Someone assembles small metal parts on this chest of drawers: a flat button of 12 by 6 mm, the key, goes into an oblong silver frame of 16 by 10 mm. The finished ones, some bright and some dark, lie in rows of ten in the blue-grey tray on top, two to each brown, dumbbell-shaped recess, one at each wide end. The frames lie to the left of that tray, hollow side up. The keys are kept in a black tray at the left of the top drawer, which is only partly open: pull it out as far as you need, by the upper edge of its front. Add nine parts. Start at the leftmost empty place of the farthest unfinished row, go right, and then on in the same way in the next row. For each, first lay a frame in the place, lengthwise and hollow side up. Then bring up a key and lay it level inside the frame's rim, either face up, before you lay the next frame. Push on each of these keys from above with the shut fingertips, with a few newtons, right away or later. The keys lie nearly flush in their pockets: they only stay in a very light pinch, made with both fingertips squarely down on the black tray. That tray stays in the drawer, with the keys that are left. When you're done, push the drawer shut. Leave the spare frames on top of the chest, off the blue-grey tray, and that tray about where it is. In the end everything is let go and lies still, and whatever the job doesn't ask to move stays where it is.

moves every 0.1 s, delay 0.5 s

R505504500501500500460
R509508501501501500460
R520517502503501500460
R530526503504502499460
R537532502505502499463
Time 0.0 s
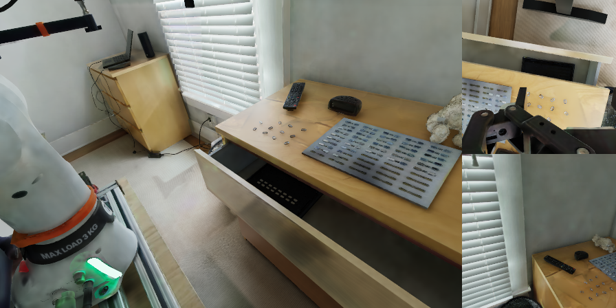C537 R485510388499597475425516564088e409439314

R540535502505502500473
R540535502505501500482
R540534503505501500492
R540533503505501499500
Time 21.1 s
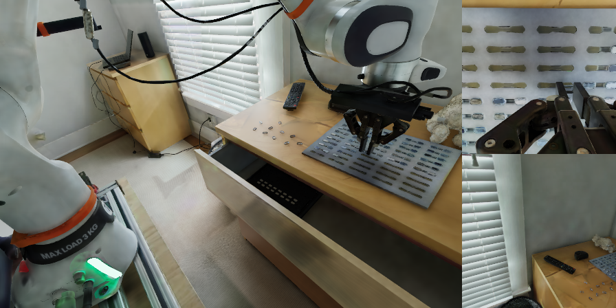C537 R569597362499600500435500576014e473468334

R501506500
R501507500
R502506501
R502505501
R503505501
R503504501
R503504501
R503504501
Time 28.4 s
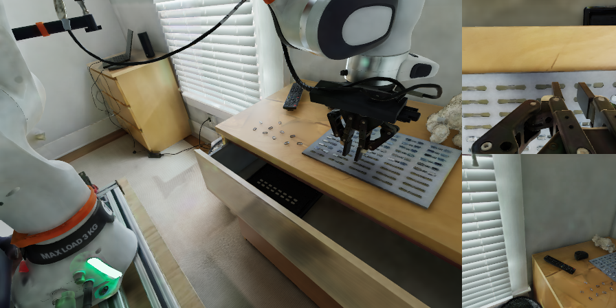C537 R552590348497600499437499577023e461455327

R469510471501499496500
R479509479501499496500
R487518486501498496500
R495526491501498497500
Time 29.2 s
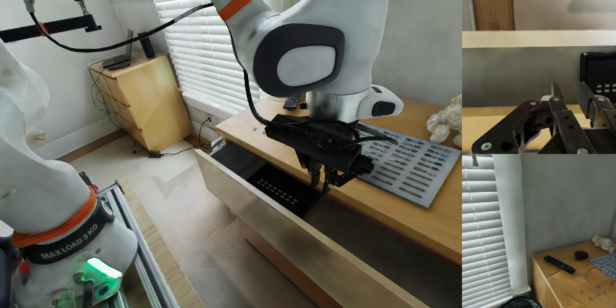C537 R530595332497600499437499578023e451448321

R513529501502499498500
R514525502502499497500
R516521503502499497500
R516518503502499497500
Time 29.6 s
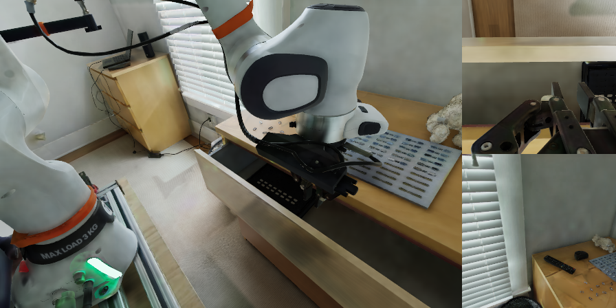C537 R528603330498600498437500577023e454450322

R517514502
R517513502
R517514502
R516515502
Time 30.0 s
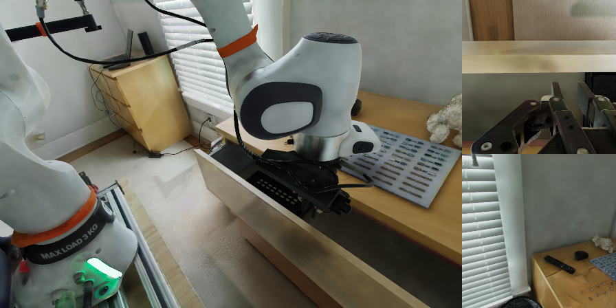C537 R527610330498600499437500577023e459453323

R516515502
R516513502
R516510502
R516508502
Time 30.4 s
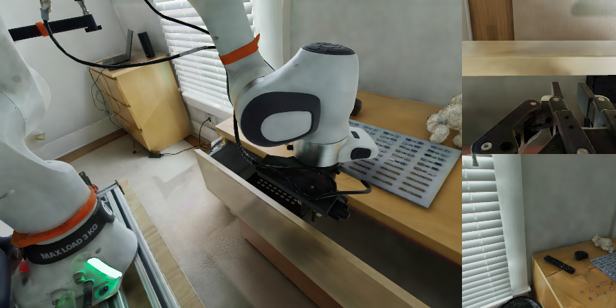C537 R527612330498600499436500577023e462455323

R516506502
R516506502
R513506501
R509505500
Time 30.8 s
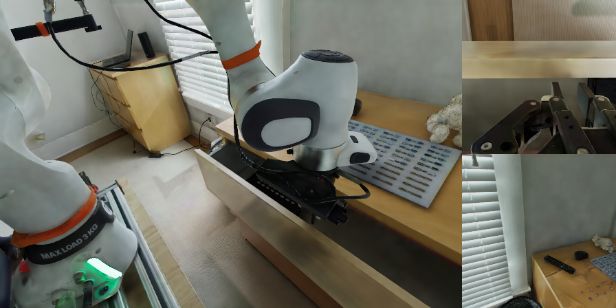C537 R527615330498600499436500577023e463456323

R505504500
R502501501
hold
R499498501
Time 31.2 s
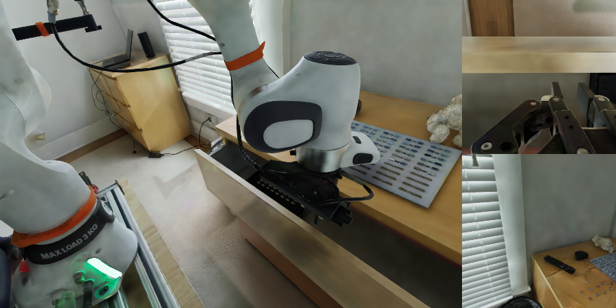C537 R529615330500600500436500577023e465457324

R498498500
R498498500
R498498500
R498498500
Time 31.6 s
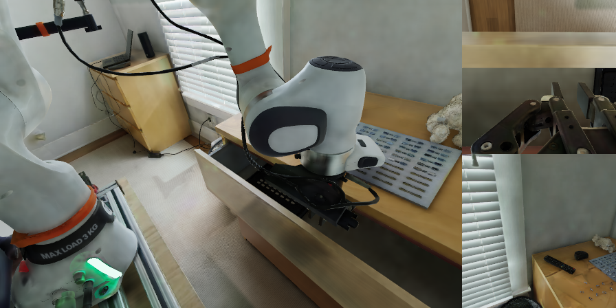C537 R531617330500600500436500577023e466458324

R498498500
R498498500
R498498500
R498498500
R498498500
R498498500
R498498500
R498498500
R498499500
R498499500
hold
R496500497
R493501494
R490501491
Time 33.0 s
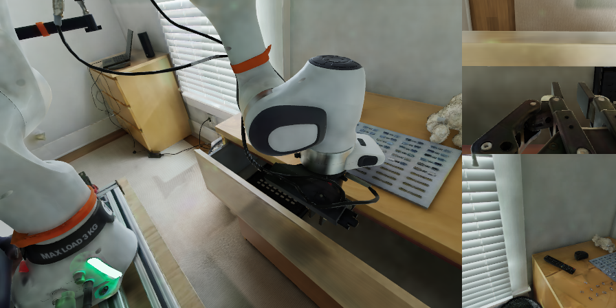C537 R531616331500600500436500577023e466458324

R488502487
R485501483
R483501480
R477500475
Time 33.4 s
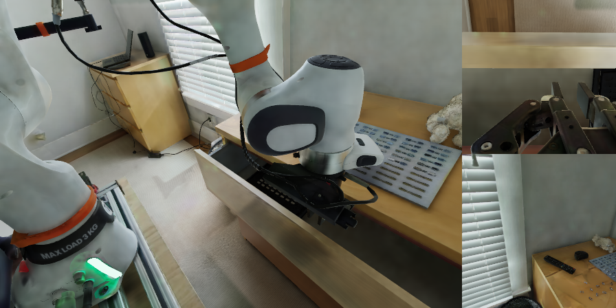C537 R530616330500600500436500577023e466458323

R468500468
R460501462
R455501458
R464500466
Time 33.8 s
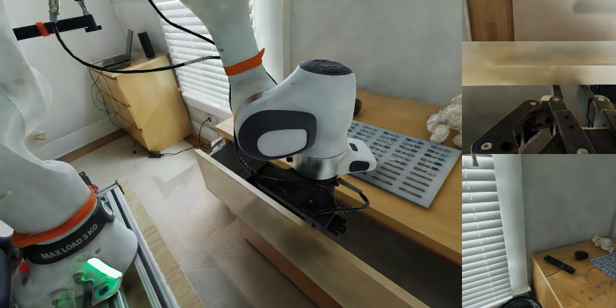C537 R526617328500600500436500577023e465457322

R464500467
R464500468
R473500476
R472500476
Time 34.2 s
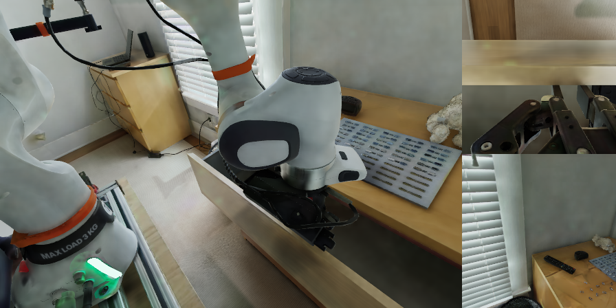C537 R519617321501600500436501577023e463455319

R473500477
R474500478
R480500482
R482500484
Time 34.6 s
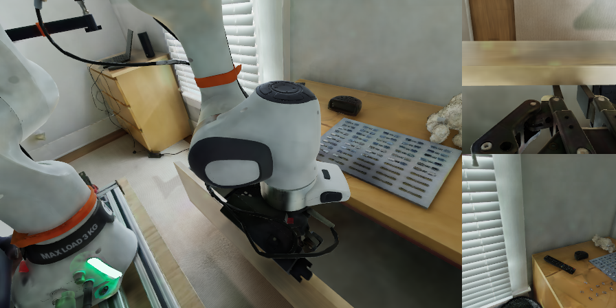C537 R510617314500600500437500577023e460453316

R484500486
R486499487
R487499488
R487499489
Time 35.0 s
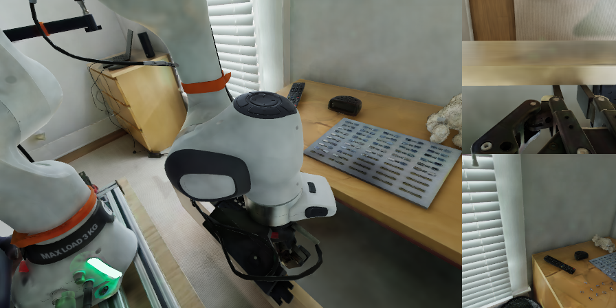C537 R503617308500600500437500577023e459452313

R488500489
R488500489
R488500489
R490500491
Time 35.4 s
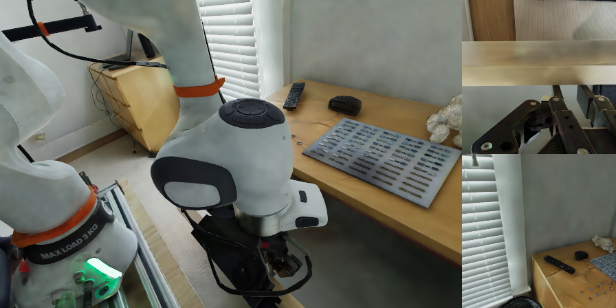C537 R499617305500600500437500578023e458451311

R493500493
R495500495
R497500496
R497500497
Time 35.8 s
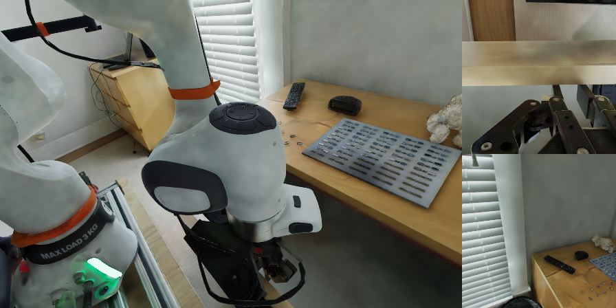C537 R497617303500600500437500578023e457451310

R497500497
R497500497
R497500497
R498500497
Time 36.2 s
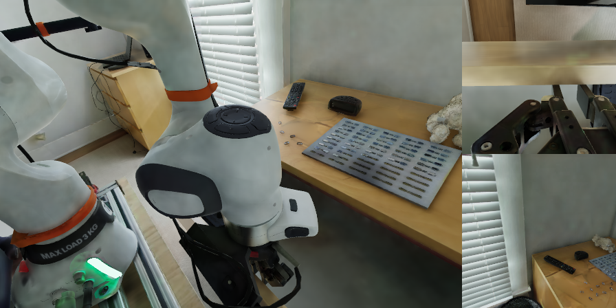C537 R496617302500600500437500578023e457451309

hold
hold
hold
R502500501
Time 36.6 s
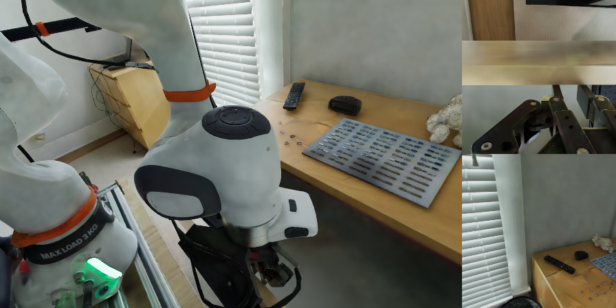C537 R495617302500600500436500577023e457451308

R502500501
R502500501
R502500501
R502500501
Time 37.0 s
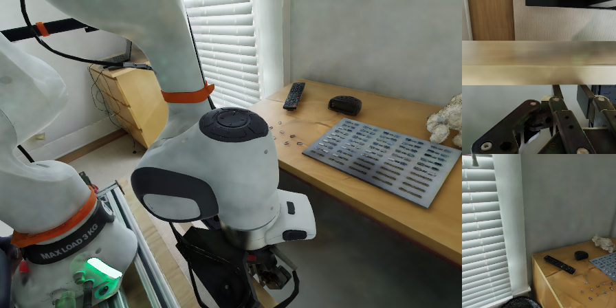C537 R495617301500600500436500577023e456451308

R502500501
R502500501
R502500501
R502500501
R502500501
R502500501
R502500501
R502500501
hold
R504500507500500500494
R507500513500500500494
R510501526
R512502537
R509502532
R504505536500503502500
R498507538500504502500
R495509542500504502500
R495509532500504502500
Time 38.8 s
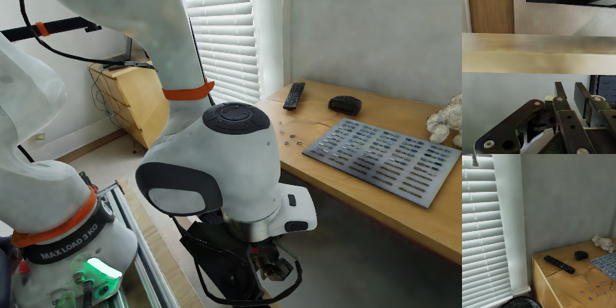C537 R497617307501600500434500575017e457451311

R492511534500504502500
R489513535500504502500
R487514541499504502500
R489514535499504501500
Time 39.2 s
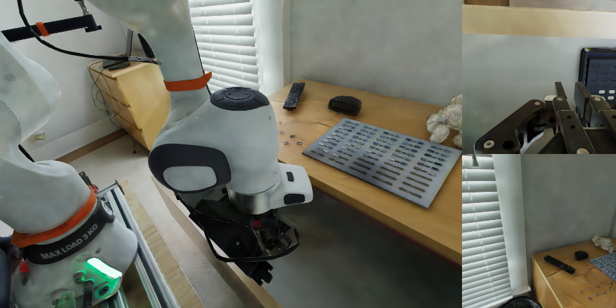C537 R498617318502600501434501575017e457451317

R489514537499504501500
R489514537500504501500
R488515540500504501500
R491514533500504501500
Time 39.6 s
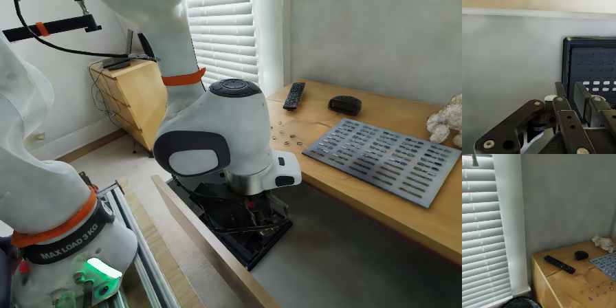C537 R495618329500600501434500575017e457451323

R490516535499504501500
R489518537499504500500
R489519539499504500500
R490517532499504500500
